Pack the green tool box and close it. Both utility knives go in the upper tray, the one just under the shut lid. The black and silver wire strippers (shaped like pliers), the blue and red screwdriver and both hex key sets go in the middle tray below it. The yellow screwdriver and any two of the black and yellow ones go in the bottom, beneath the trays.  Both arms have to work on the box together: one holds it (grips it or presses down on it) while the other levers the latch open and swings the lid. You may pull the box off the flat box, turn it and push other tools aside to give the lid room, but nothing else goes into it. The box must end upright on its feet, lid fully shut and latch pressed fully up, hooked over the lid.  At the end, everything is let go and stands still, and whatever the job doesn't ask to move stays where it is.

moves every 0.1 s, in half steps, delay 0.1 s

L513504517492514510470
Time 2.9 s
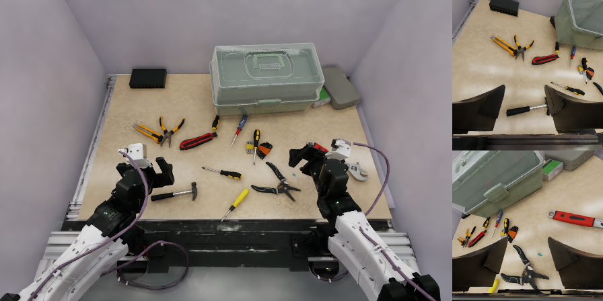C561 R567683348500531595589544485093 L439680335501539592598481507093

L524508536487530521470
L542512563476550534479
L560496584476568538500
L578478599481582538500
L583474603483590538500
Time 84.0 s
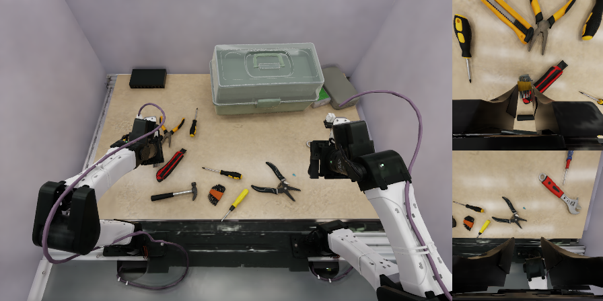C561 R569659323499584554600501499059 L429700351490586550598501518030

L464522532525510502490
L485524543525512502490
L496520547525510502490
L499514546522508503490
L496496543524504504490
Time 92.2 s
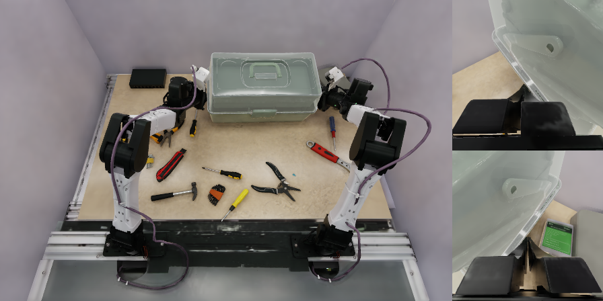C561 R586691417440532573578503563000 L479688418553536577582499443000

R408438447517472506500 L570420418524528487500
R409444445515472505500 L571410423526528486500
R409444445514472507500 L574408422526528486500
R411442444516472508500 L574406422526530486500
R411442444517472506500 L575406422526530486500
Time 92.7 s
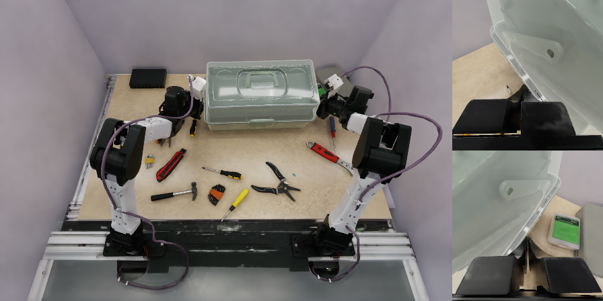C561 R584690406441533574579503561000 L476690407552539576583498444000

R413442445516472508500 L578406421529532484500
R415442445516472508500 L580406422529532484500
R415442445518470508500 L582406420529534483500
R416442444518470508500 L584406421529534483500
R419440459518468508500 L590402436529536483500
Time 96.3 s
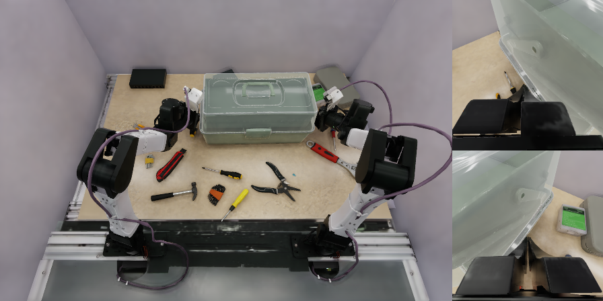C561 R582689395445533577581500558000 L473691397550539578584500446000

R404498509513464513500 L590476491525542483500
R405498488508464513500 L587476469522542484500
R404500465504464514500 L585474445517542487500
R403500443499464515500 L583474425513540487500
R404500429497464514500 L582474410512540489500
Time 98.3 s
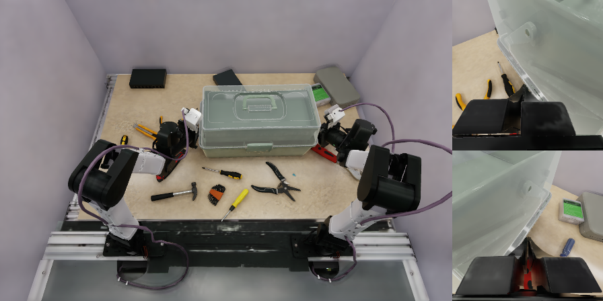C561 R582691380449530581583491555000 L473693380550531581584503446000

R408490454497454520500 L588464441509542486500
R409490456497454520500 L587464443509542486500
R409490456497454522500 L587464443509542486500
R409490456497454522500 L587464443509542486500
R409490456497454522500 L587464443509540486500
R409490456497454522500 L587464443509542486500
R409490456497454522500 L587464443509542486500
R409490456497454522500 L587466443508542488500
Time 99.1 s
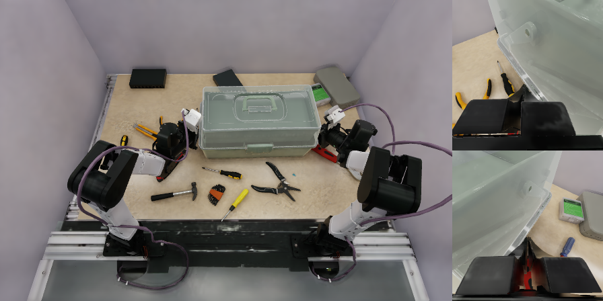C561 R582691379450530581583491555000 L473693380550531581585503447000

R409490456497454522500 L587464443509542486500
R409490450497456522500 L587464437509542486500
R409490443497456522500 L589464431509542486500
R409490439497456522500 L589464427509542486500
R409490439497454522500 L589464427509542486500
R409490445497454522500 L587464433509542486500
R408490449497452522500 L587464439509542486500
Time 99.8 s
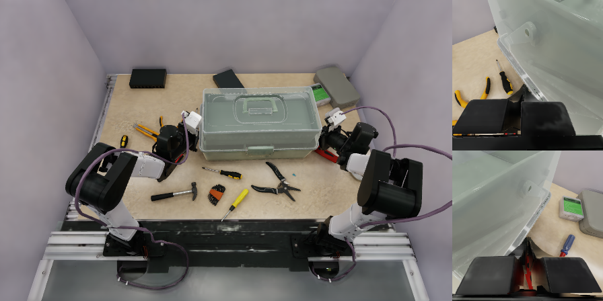C561 R582691376451530582584491554000 L474693377550531581584503447000

R406490453497452522500 L585464443509542486500
R406490453497452522500 L585464443509542486500
R406490453497452522500 L585464443509542486500
R406490453497452522500 L585464443509542486500
R406490455497452522500 L585464445509542486500
R406490455497452522500 L587464445509542486500
R406490455497452522500 L585464445509542486500
R432492464498462518500 L564472456508534490500
R456492474498472512500 L541478468505526491500
R482494485499482508500 L518486479504516495500
R506496494499492504500 L495492490503508499500
R524490472499494502500 L479488468503506499500
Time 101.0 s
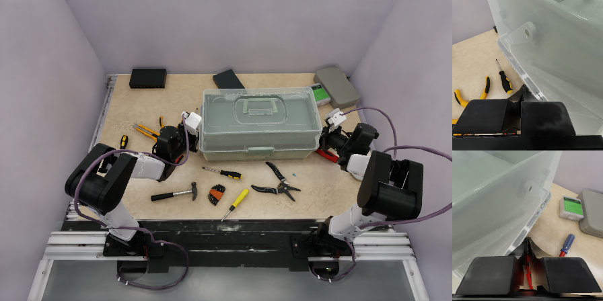C561 R582691376450530581583491555000 L474693377550531581584503447000

R542484453500498500500 L466484446501504498500
R550460435 L464448439
R551446425 L463418449
R536442421492502499540 L469398468494496504500
R520444422484502503540 L475396474489496507500
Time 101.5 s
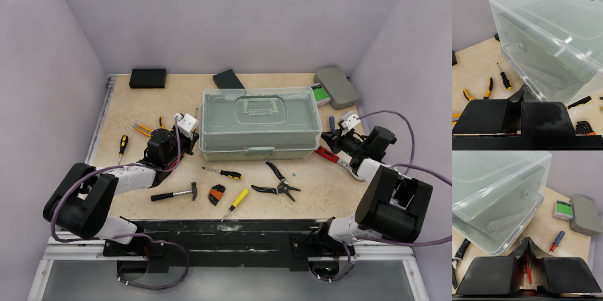C561 R588681368449526582582488556003 L472681369555526580582503443000

R508440429478504507540 L481396487482494509500
R502432433476506509529 L481402487478492509500
R487428428470508513525 L490420486470490513500
R474428421465510515515 L496430486463488515500
R462438419456522523500 L509452492456484519500
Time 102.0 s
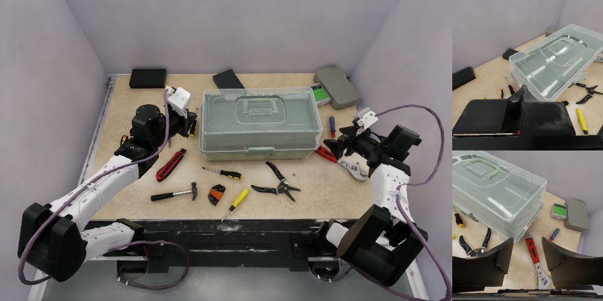C561 R587663356449529581583491555065 L474649369556523580581503442000

R456450419449534531500 L516470497448480522500
R448478425439554542500 L537528504436474531500
R438496434432568551500 L551572507429468539500
R435516448430576556500 L540594505434466543500
R442528459431584559500 L520594503443466542500
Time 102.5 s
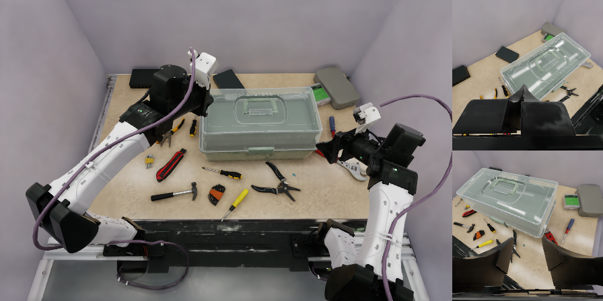C561 R572651343455538581589516542065 L490635370552544573583496444000

R450540474439588566500 L479572499461470533500
R455550484449590569500 L458546498477474524500
R463556496463588576500 L449530499488480517500
R469544510482588578500 L459520503494484513500
R474530525497586577500 L466514505497486509500
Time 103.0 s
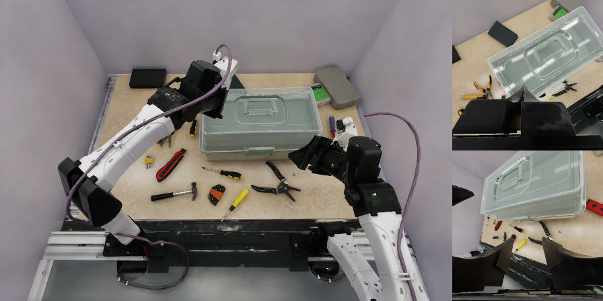C561 R553658333462548579582558504065 L494644369539563567588497452000

R473516535506584574500 L468510508497488509500
R475508542509582571500 L472508507497490508500
R479506548510584569500 L481506506498494506500
R481508549512586570500 L487504506
R481510549513588572500 L492502506
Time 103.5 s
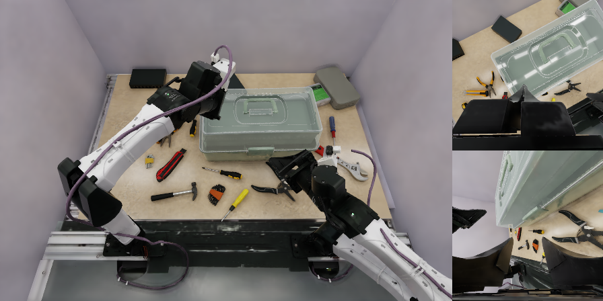C561 R537666330468538587549585481065 L491646369534566567590500456000

R486516554514586568500 L496500505
R491516556518582565500
R503516565519572555500
R509514566520558545500
R520512566521544532500
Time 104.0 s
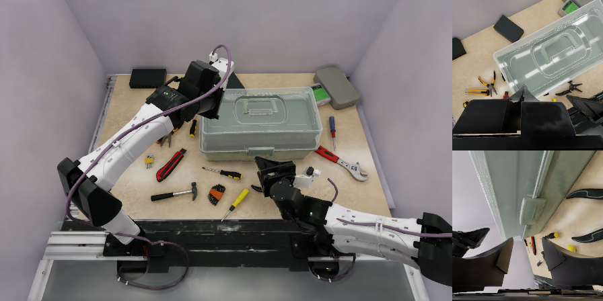C561 R526678335487532594515594470065 L490646370532566568590500457000

R525508563519534524500
R529498550516526514500
R532490536512522508500
R526486522509518503500
R526496517505516498500
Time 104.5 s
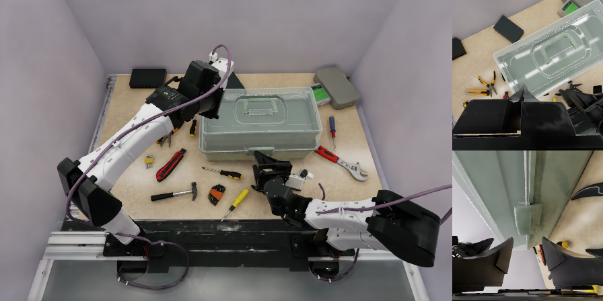C561 R525680342492525597498597475065 L490646370533566568590500457000

R528504516503516492500
R529508514503516492500
R527510514501514490500
R522510510501512492500
R515506505501508492500
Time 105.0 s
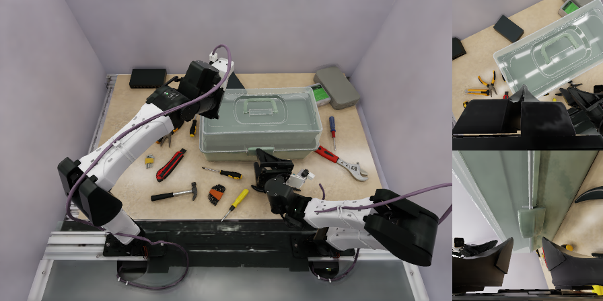C561 R527679343496523597496597477065 L490646370532566568590500457000

R508504501500504494500
R504504499
R501504498
R499504497
R499504497
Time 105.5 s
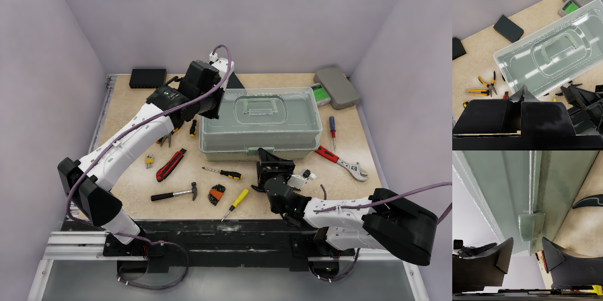C561 R529679344500522598498597478065 L490646370532566568590500457000

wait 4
R499508510499498496500 L501518509
R501512522499496491500 L502538518
R500516530499496489500 L502550518
R495510532501494490500 L499562508
R487500521503492497500 L500562500
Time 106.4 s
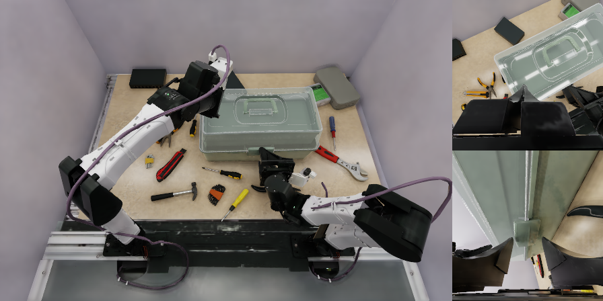C561 R531683347503524597505597476065 L490648372533565569591499458000

R483490513504490501500 L499554496
R484502505504492508500 L498546495
R482516502502494513500 L496542492
R483524494503496516500 L496526492
R486530487501496515500 L491526489
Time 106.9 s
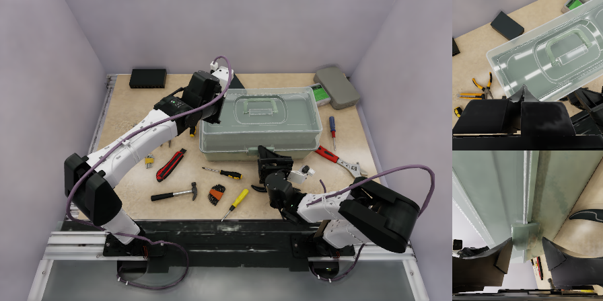C561 R530684349502522598503598478066 L491656373533564569591499458000

R493530472497496509500 L490528486496502505500
R495532460495496502500 L489528483494502506500
R499536453490496492500 L489528483494502506500
R502542452486494485500 L487528483494502506500
R505546455482492479484 L487528483494502506500
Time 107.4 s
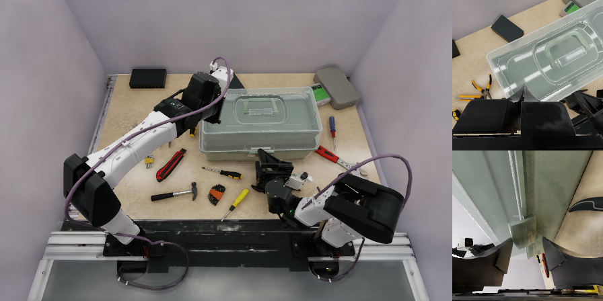C561 R529685344501518598495598482066 L492655373534562571591498458000

R507550456479492474484 L487528483491502508500
R507552462477492469487 L489526483490502509500
R509558467474492464500 L490526486489502509500
R510542478481496475500 L489500488489500509500
R505522487487498487500 L493472489489500509500
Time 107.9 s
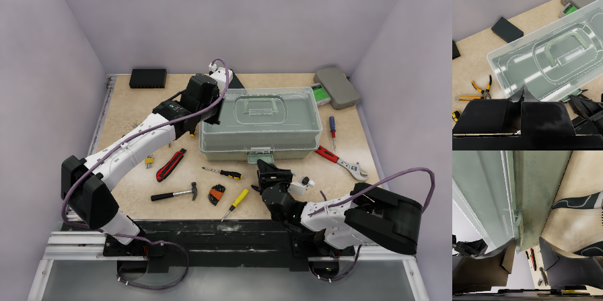C561 R530690339500527596509596473052 L491655373535561571590498457000

R499506478491494484500 L496442488492498506500
R496492469492490480500 L506418494
R495470465495490479471 L518404479500478475500
R497458467495492477471 L526398462501458454500
R500440483498498482479 L532410437497438435500
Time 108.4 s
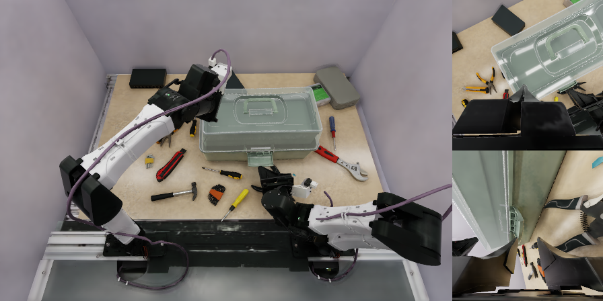C561 R531690334498532595520593469034 L489651369530570565592498460000

R503428492500502487500 L537402424498426425500
R504426506504506499500 L541418425499416417500
R503426516508508507500 L545440437498410415500
R501440528511508517500 L555488458498410408500
R500448538516510522500 L568516475500414403500
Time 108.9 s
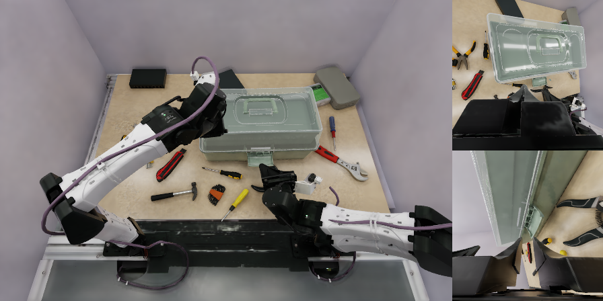C561 R531679333498531595521593470024 L495646350527567570594466497000

R497452546519510532500 L583546493506416396500
R490460547521506537500 L601548507512416390500
R488482542519502532500 L611536521519420388500
R484488539519498532500 L615528529521424389500
R479492531516496527500 L603512533521436402500
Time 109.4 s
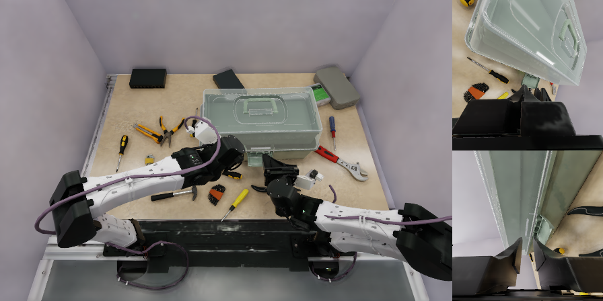C561 R533677341504523597509597476024 L505671341520563576568436535000

R479494524513494524500 L586496532519444414500
R478484516512494521500 L564460530520460431500
R482476509511494518500 L545440528519470445500
R485474506507494515500 L529438525516480459500
R489478502507494511500 L523444519515486469500
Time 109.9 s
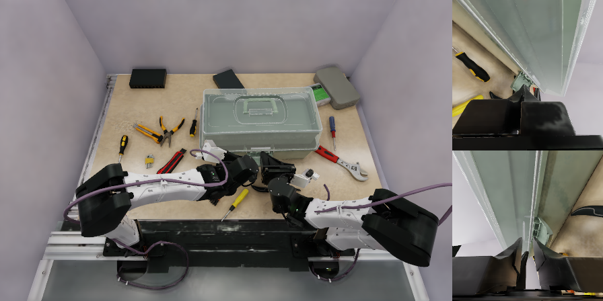C561 R531679345502519598502598481024 L515679343518554582536418545000

R490484503504494508500 L522450516513490475500
R491486501504496508500 L521454513512490477500
R493488502502496505500 L519460511511492481500
R494492500 L516466508509496486500
R496494501 L513476505505498491500
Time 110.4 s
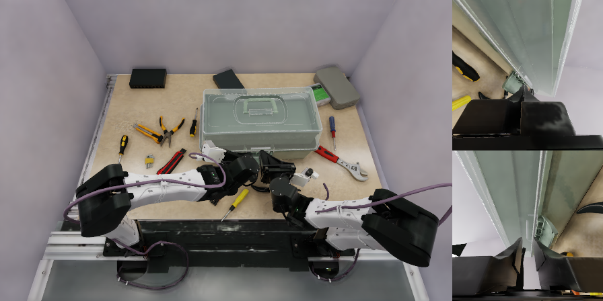C561 R530677345500518598500598482024 L517676344519549585528414543000

R497496501 L509484505504500495500
L508488503
L506492502
L504496499
hold
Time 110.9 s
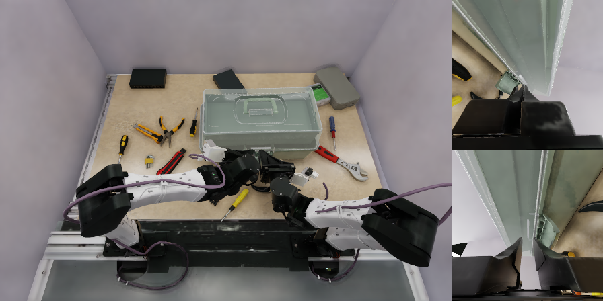C561 R530677345499517598499598483024 L518673345520546587524412541000

hold
L501504498
L501504498
L501504498
L501504498
L501504498
L501504498
L499504497
L499504497
L498504499
L498504499
R500500506 L505526498499502504500
R500502513 L510548495500504506500
R498504518 L510562495500504506500
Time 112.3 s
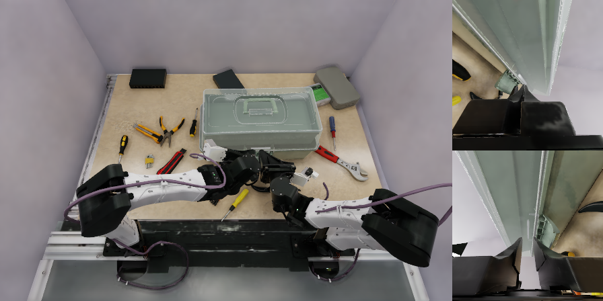C561 R531677345500517598499598483024 L519675345519546586526413541000

R493506521 L508562496
R488502521 L499558496
R486494523503496503500 L496552499
R486490516502496505500 L493552496
R486490510503494503500 L489552494
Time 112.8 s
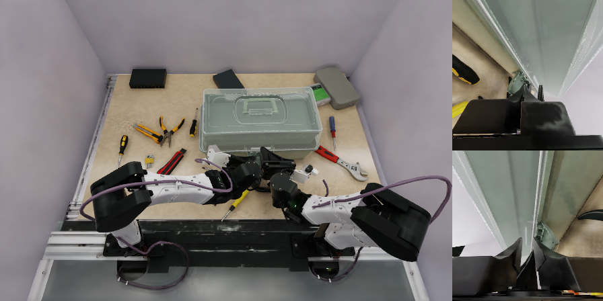C561 R532679349502518598500598482024 L520684345519547586529414541000

R487482508501494504500 L486550493
R487476513 L486548491
R488464515495496502500 L486540491
R491456514491496501500 L484540490
R494452513487496500500 L482540490497500509500
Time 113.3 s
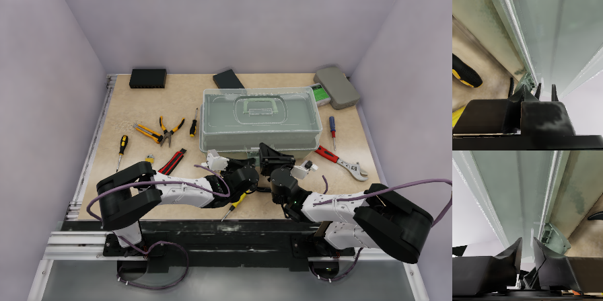C561 R531676351500519598500598481024 L520688345521544587524411539000

R493436514486498504500 L481540487496502511500
R493424519487500508500 L481540487496502511500
R494414523486502510500 L481540487494502511500
R494408530485502512500 L481540487494502513500
R495406532485502514500 L483540488494502513500
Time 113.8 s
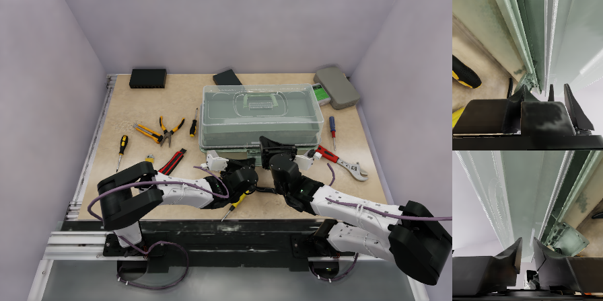C561 R530667354500532595506595468024 L520688345522542588521410538000

R497404539487504514500 L486538487494502513500
R498404542487504514500 L487536487493504514500
R499408546485504514500 L489536488493504514500
R498418550482504511500 L489536488493504514500
R496426554480504510500 L489536488493504514500
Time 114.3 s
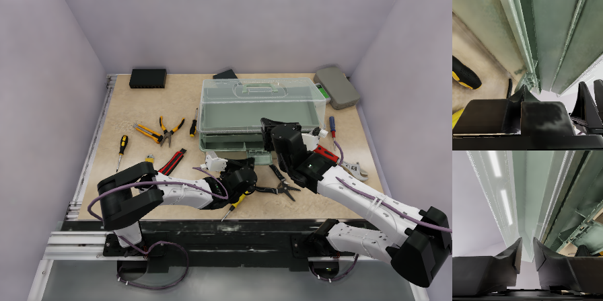C561 R530652360500541591504591459024 L519688345521541589520409537000

R496432556480504508500 L489536488493504514500
R495438558482502509500 L489536488493504514500
R494444559485502507500 L489536488493504514500
R494448561489502509500 L489536488493504514500
R494450566492502506500 L489536488493504514500
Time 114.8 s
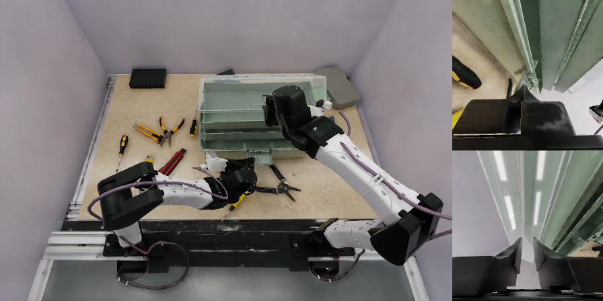C561 R530639372500552586502586448024 L519688345521541589520409537000

R493454570494500506500 L489536488493504514500
R492458571496500505500 L489536488493504514500
R494462574 L489536488493504514500
R493466576 L489536488493504514500
R492472580 L489536488493504514500
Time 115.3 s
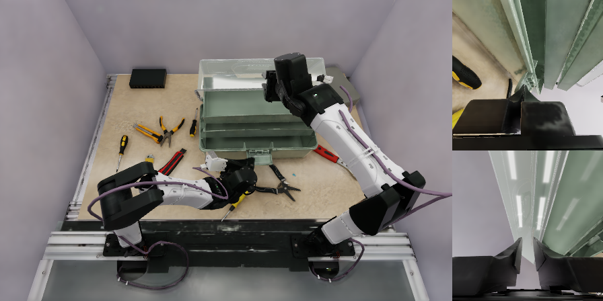C561 R529630385500555584500584445024 L519688345521541589520409537000

R491476582504498501500 L489536488493504514500
R491482582506498502500 L489536488493504514500
R491486582508498501500 L489536488493504514500
R490492583510498501500 L489536488493504514500
R490496585510498501500 L489536488493504514500
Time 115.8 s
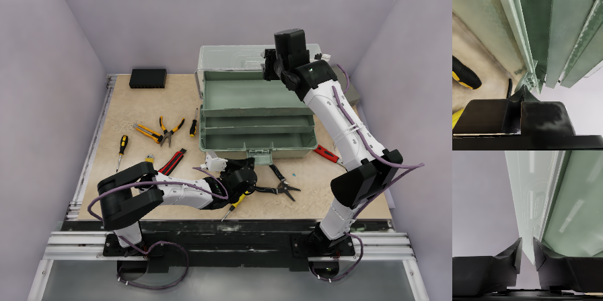C561 R529625401500552585499585448024 L519688345521541589520409537000

R489500581510498501500 L489536488493504514500
R488504576510498501500 L489536488493504514500
R491506552508498501500 L489536488493504514500
R490506530 L489536488493504514500
R491492495 L489536488493504514500
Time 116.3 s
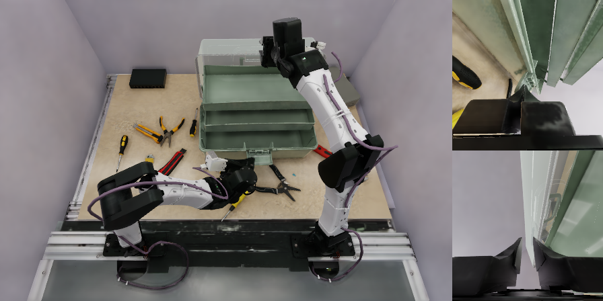C561 R529625413501547588499588453024 L519688345521541589520409537000

R493476472 L489536488493504514500
R494468462 L489536488493504514500
R496460450 L489536488493504514500
R501460454 L489536488493504514500
R498464461 L489536488493504514500
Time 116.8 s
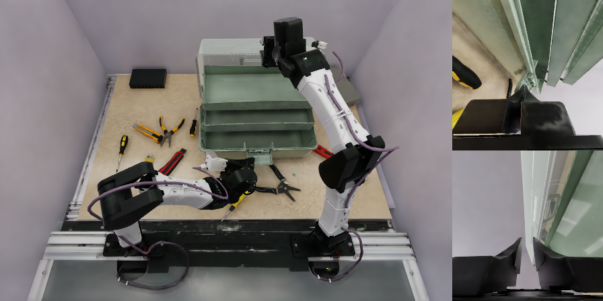C561 R529623412501547588499588453024 L519688345521541589520409537000

R495476473 L489536488493504514500
R492486480 L489536488493504514500
R489490482 L489536488493504514500
R489490483 L489536488493504514500
R491488484 L489536488493504514500
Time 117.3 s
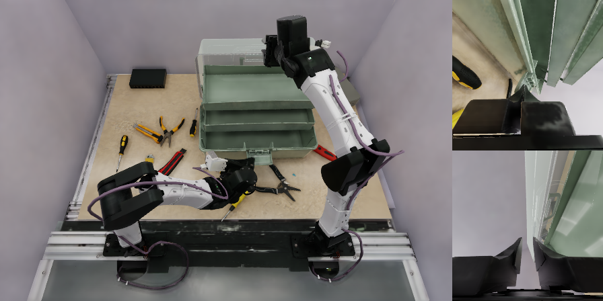C561 R530621409501547588500588453024 L519688345521541589520409537000

R498486489 L489536488493504514500
R503490492 L489536488493504514500
R505494498 L489536488493504514500
R502504501 L489536488493504514500
R501510504 L489536488493504514500
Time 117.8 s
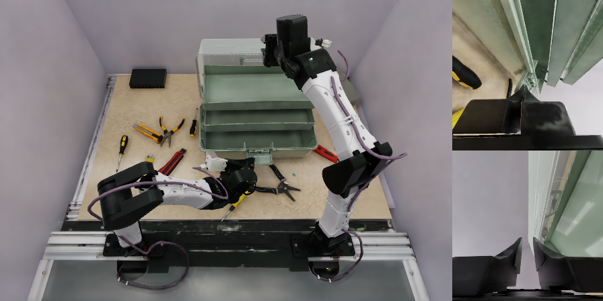C561 R529618407500546589499589454024 L519688345521541589520409537000

R499510504 L489536488493504514500
R499508504 L489536488493504514500
R499508504 L489536488493504514500
R499508504 L489536488493504514500
R499508504 L489536488493504514500
R499506504 L489536488493504514500
R499506504 L489536488493504514500
R499504504 L489536488493504514500
R499504504 L489536488493504514500
R499504504 L489536488493504514500
R499504504 L489536488493504514500
R499504502 L489536488493504514500
R499504502 L489536488493504514500
R501510466489498501523 L492508491493504514500
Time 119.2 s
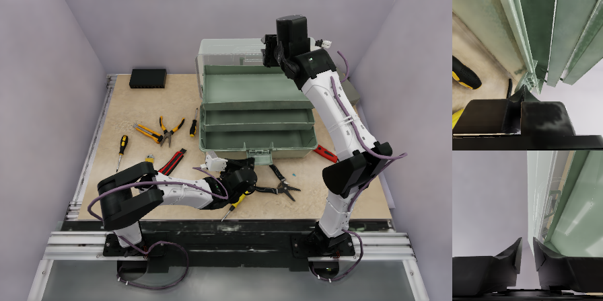C561 R529619407500546589499589454024 L519688345521541589520409537000

R503516429478496501523 L496480492493504514500
R506546379466494501518 L498448495493504514500
R507558339461492502500 L501418496494504513500
R506568335466492505500 L483398494497502503500
R505574356472494507500 L468380495500500494500
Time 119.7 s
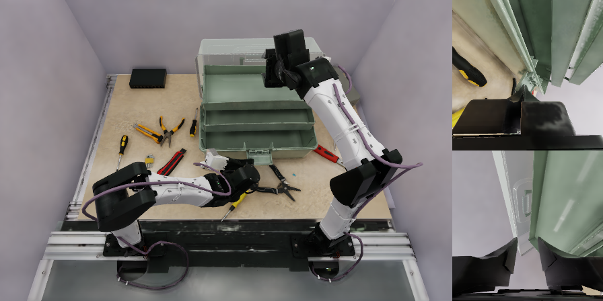C561 R530630393501561579502579439045 L518687343518548586532415541000

R502572397478496507500 L487386514504496482500
R498568427482496504500 L517398536507492475500
R493536459490496505500 L529424539507492475500
R491508476497496508500 L529432538508492475500
R492484487504498508500 L518432534508492475500
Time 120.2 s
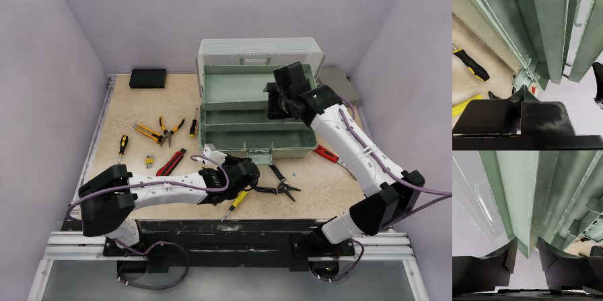C561 R532644376500572569503569428045 L516681341518552583537418544000

R493480489504498508500 L518426534511492474500
R492480491504498506500 L518424534512492472500
R492482491504496506500 L518422534512490472500
R494482492504496506500 L519426532511492474500
R496486494 L516438522510494478500
